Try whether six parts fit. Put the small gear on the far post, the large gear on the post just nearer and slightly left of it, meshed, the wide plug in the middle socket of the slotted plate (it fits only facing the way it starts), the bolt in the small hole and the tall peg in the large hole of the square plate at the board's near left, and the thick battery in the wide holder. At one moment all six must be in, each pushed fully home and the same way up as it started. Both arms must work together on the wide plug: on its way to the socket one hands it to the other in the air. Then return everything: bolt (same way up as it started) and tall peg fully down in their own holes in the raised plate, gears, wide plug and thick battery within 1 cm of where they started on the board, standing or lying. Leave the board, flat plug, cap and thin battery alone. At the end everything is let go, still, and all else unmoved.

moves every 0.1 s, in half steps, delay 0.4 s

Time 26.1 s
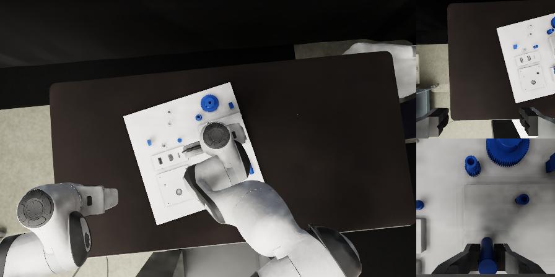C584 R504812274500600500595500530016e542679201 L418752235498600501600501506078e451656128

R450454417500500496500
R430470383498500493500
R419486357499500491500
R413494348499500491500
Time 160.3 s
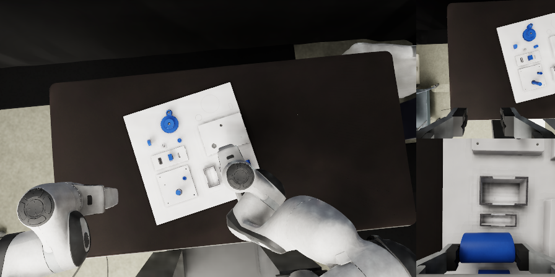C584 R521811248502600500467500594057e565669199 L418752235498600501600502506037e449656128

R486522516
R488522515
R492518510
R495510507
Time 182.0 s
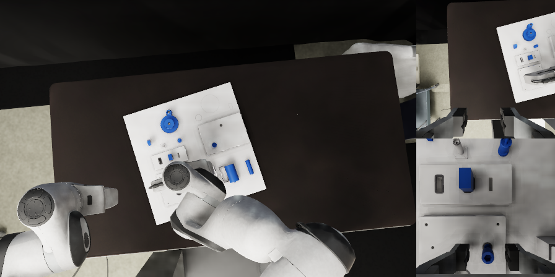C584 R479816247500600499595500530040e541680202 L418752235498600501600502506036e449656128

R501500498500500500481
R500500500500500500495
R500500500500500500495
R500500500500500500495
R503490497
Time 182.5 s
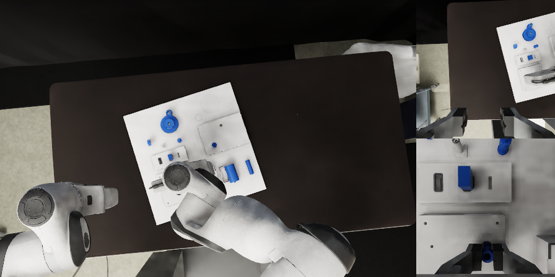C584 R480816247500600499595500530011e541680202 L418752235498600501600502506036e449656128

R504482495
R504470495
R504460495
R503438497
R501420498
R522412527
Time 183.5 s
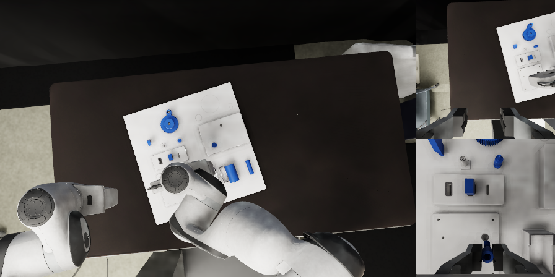C584 R480807248502600501595498531011e545675198 L418752235498600501600502506036e449656128

R608508651486500503490
R594522650488500504490
R580536647488500504490
R541566613489500507490
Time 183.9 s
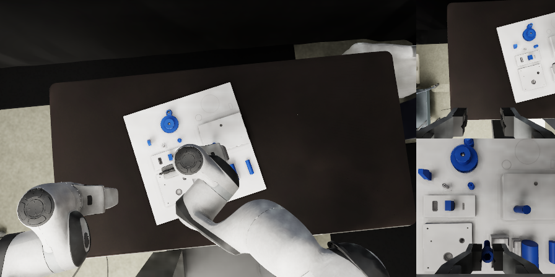C584 R493797260504600500595496530011e552670196 L418752235498600501600502506036e449656128

R509592580489500507490
R482594549491498507490
R471586532493498506490
R472564528495498507490
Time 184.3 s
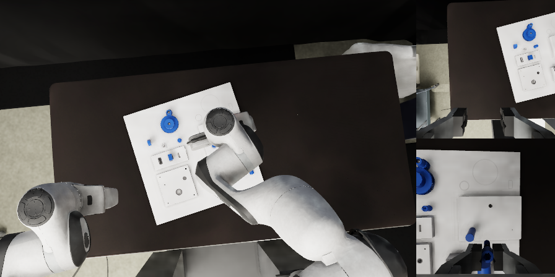C584 R512795280506600497595495530012e558673202 L418752235498600501600502506036e449656128

R475546527500498506490
R480530527500498506490
R482522525500498506490
R483520523
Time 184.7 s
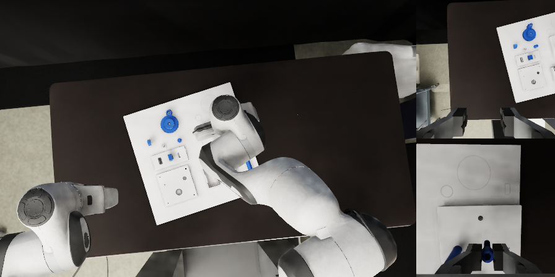C584 R514805286506600493596496529012e558679210 L418752235498600501600502506036e449656128

R483520522
R484522520
R485522518
R486522516
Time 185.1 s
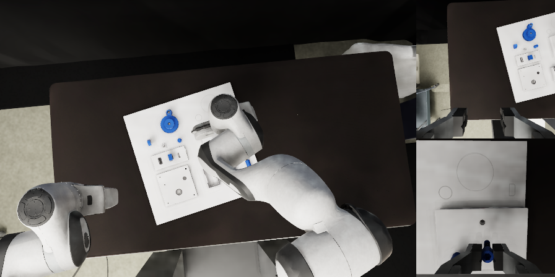C584 R513808286505600493596497529012e557682212 L418752235498600501600502506036e449656128

R489518513
R491510507
R495502502
R498496499
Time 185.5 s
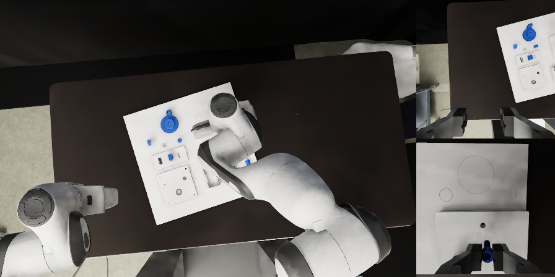C584 R513808287505600493595497530012e557682212 L418752235498600501600502506036e449656128

R501492498
R501492496
R503492497
R504494495
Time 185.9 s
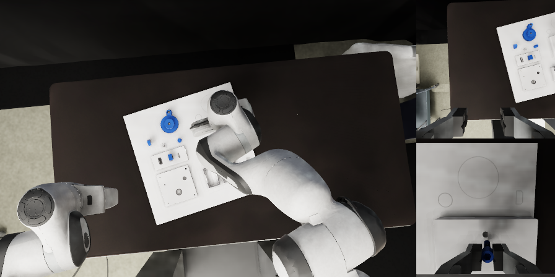C584 R511811289503600492595500530012e556685215 L418752235498600501600502506036e449656128

R504494495
R504494495
R504494495
R504494495
R504494495
R505496493
R505498493
R505500493
R503500497
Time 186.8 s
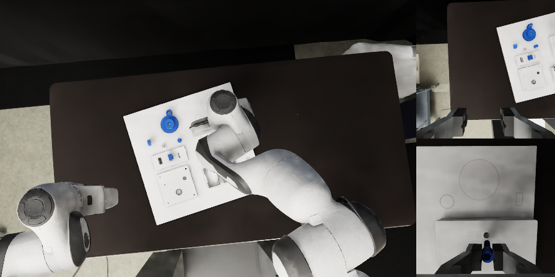C584 R511811290502600493595500530012e556685215 L418752235498600501600502506036e449656128

hold
hold
hold
hold
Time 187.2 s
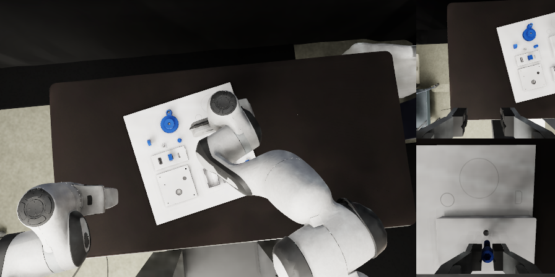C584 R511810289503600493595500530012e556685214 L418752235498600501600502506036e449656128

R497504503
R496508505
R496508505
R496510505
R496510505
R495510507
R495510507
R495512507
R495512507
R495512509
R495512509
R494510511
R494508511
R495504509
R497502508
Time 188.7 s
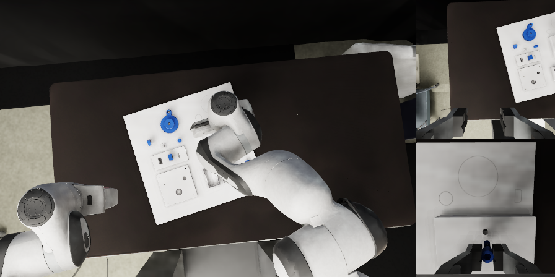C584 R512811289503600492595500530012e556685214 L418752235498600501600502506036e449656128

R499500504
hold
R500500500
hold
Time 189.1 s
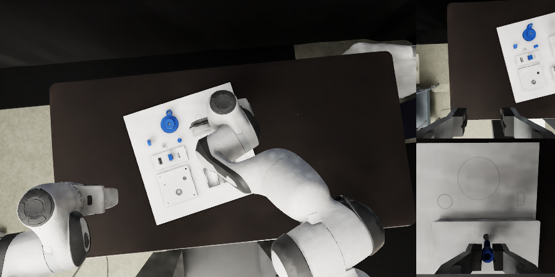C584 R511812290503600492595500530012e556686215 L418752235498600501600502506036e449656128

hold
R500500500
R502502501
R501502503
hold
R499502502
R499502502
R499504502
R499504504
R499504504
R499504504
R499504502
R500504500
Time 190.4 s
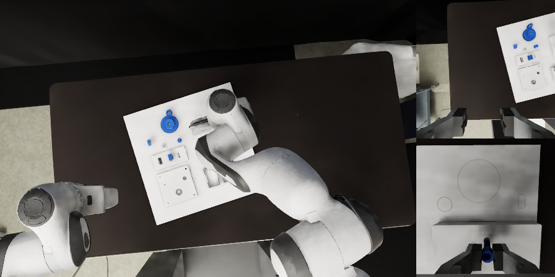C584 R510813291502600493595500530012e555687216 L418752235498600501600502506036e449656128

R500506500503500499490
R500508500504500500490
R500508500508500503490
R500508500508500503490
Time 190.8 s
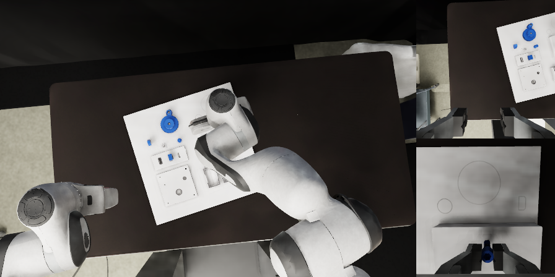C584 R510813291502600493595500530012e555687216 L418752235498600501600502506036e449656128

R501510498509500503490
R501508498511500504490
R501508498509500503490
R501508498508500503490
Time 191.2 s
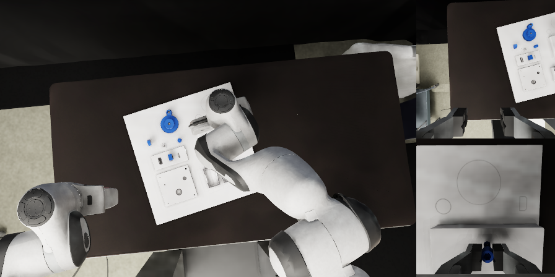C584 R510814291502600493595500530012e555688216 L418752235498600501600502506036e449656128

R501508498506500502490
R501508498
R501506498
R501504498
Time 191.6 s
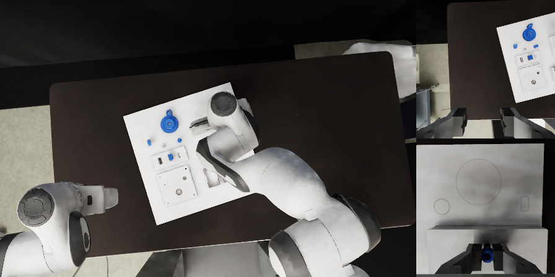C584 R510815291501600496595501530012e555688217 L418752235498600501600502506036e449656128

hold
hold
hold
hold
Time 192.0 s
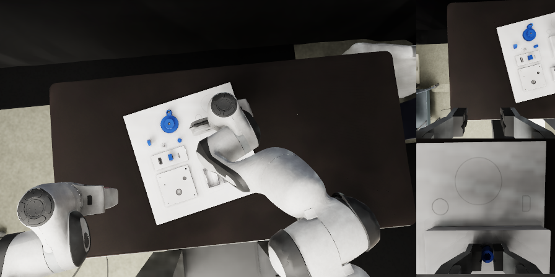C584 R510816291501600496595501530012e555688217 L418752235498600501600502506036e449656128

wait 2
R501500498
R501498498
R501498498504500500526
R501498498504500500526
R501498498504500500524
R504500495
R504500495
R505500493
R502500494
R502498494
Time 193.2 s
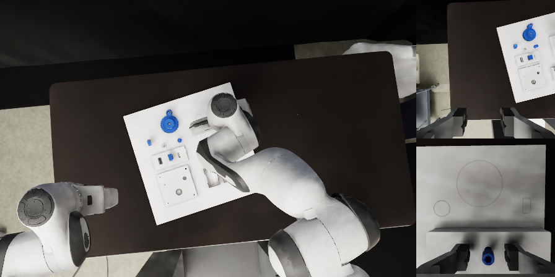C584 R510816292500600497595501530039e555688217 L418752235498600501600502506036e449656128

R501496496
R501484498
R501472498
R501458498
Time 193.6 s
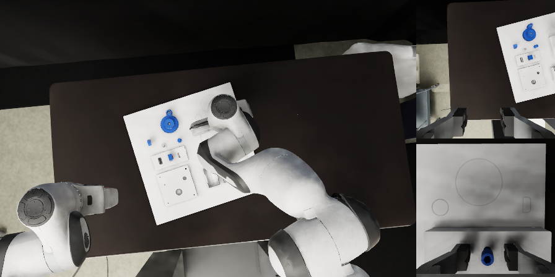C584 R510817291501600498595500531038e555688217 L418752235498600501600502506036e449656128

R501444498
R497428497
R492416493
R449428500
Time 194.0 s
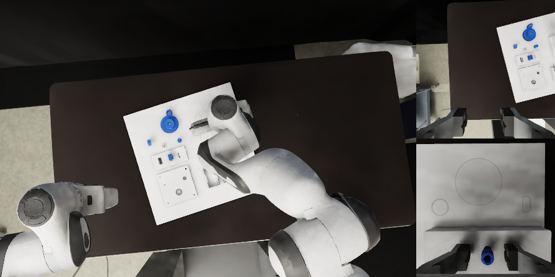C584 R510816292500600498595500530038e555688216 L418752235498600501600502506036e449656128

R408446506
R360468521495500502500
R329486537
R321502547497500503500
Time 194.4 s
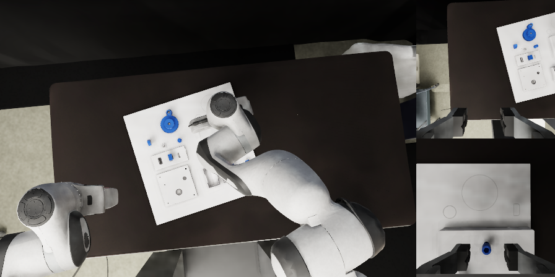C584 R509808293501600500595499530038e555685214 L418752235498600501600502506036e449656128

R326516555
R361528553495502502500
R394534550495502502500
R433546541496502500500
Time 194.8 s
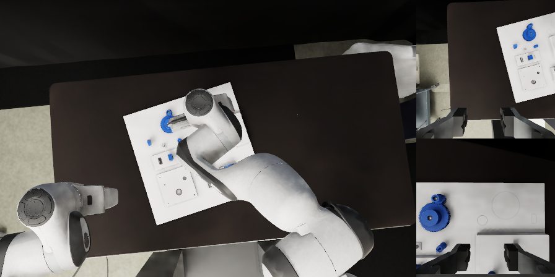C584 R491801294501600502595499531038e549686213 L418752235498600501600502506036e449656128

R462552535
R480558525
R489558519
R492550516
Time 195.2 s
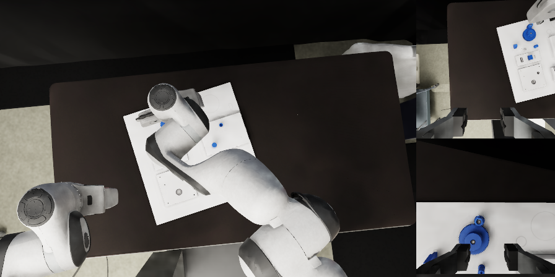C584 R472802298500600502595499531038e540697216 L418752235498600501600502506036e449656128

R493542514
R491530514
R491522514
R491512514
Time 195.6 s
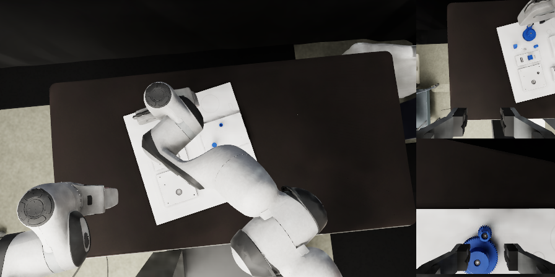C584 R468811301500600501595500531038e536706219 L418752235498600501600502506036e449656128

R491506514
R491504514
R493502514
R493504512
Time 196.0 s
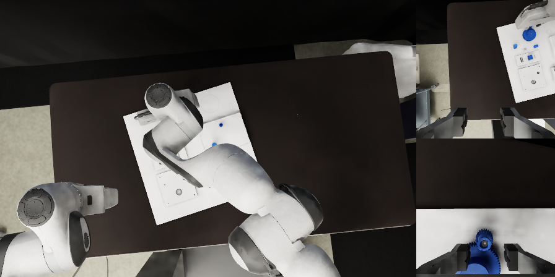C584 R468816301501600500595499530038e536709220 L418752235498600501600502506036e449656128

R497504508
R499504504
hold
hold
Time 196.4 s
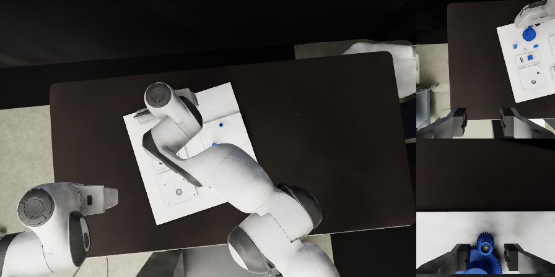C584 R467816302500600501595500530038e535711220 L418752235498600501600502506036e449656128

R501496496
R501496496
R501496496
R501496496
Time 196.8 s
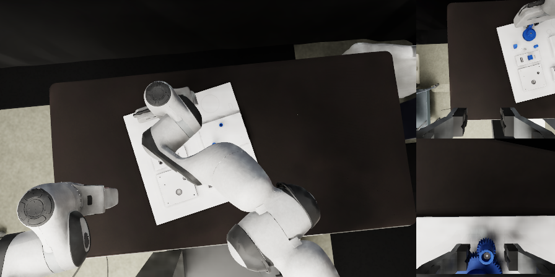C584 R467817303500600501595500530038e535712221 L418752235498600501600502506036e449656128

R503496499
R503496499
R503496499
R503496499
R503496499
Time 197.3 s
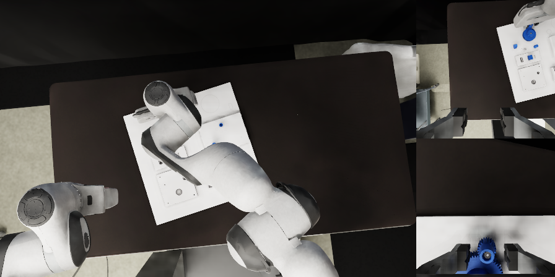C584 R467817303500600500595500530038e535712220 L418752235498600501600502506036e449656128

R503496499
R503496499
R503496499
R501498498
R501498496
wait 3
R501500496497500501470
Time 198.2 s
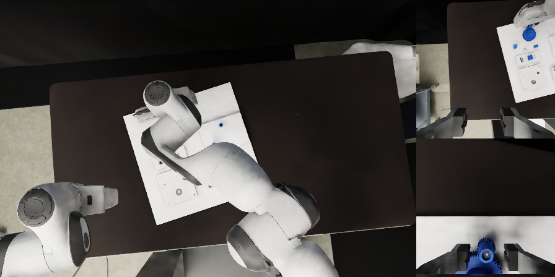C584 R467817303500600500595500531038e535712220 L418752235498600501600502506036e449656128

R501500496497500501470
R501500496497500501486
R501500498499502502494
R501500498499502502494
R501500498499502502494
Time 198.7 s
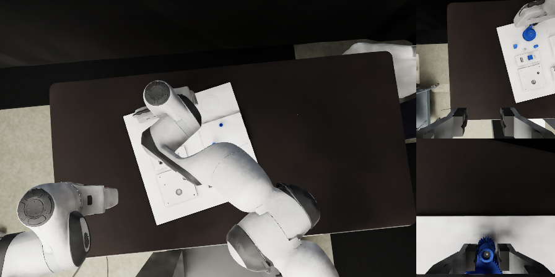C584 R467817303500600500595499531019e535712220 L418752235498600501600502506036e449656128

R502492494
R505486491
R505474493
R505464493
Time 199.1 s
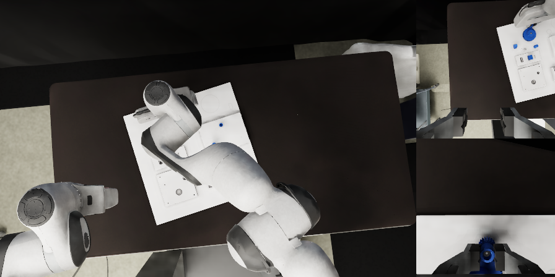C584 R467817302500600500595500531015e535712220 L418752235498600501600502506036e449656128

R505458493
R505456493
R510446495
R513436499
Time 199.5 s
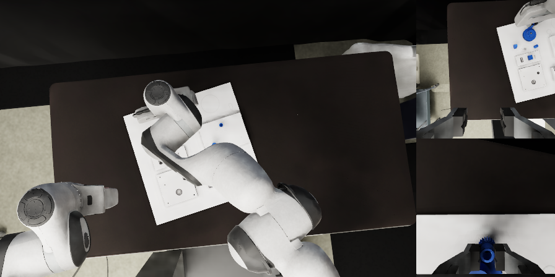C584 R467815302500600500595500530015e535710220 L418752235498600501600502506036e449656128

R557448491
R599464481
R625486474
R631498469
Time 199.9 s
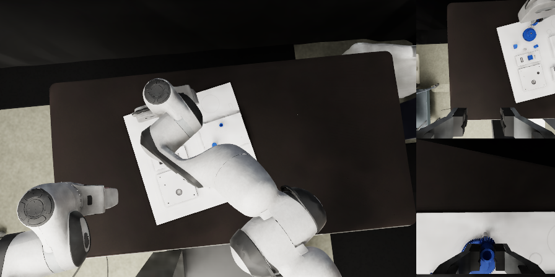C584 R468808302500600500595500530015e537705219 L418752235498600501600502506036e449656128

R598520472
R562536476
R521550482
R499560491
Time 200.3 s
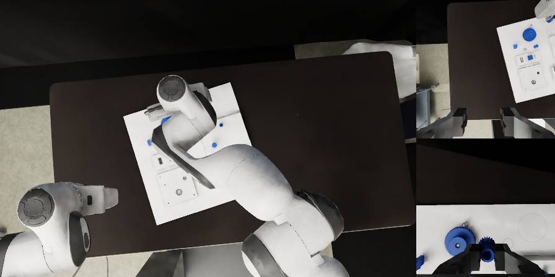C584 R481803301501600499595499530015e543696217 L418752235498600501600502506036e449656128

R487554500
R486550510
R484542515
R485538518
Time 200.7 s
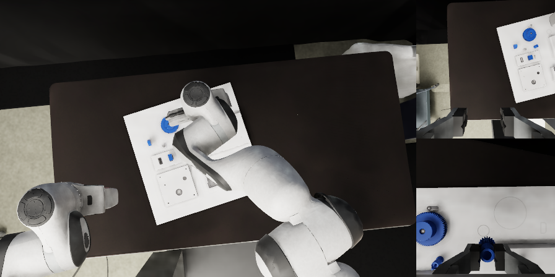C584 R493807297501600498596500529015e548691216 L418752235498600501600502506036e449656128

R484530520
R483526522
R483524522
R483522522
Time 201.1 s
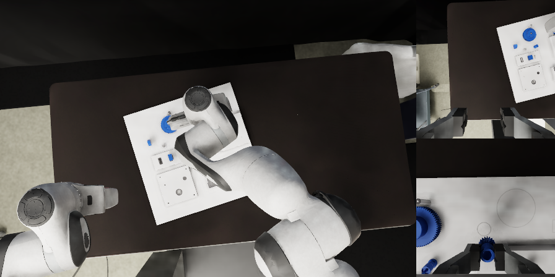C584 R493812295500600497596500529015e548692217 L418752235498600501600502506036e449656128

R485524522
R485524522
R485524522
R483524523
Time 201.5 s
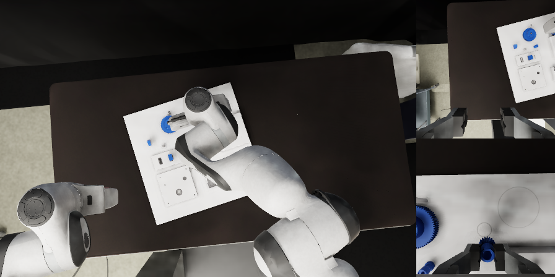C584 R493813295500600497596501529015e548693218 L418752235498600501600502506036e449656128

R483522523
R483520522
R486518520
R486514520
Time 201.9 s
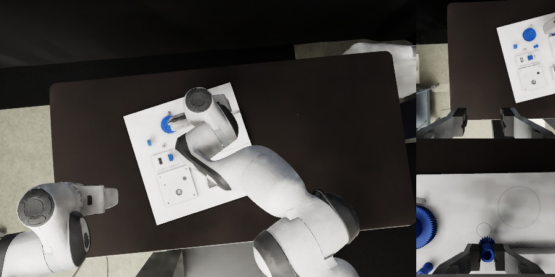C584 R494814295500600497596501529015e548694218 L418752235498600501600502506036e449656128

R487512517
R491510514
R491508512
R494506511
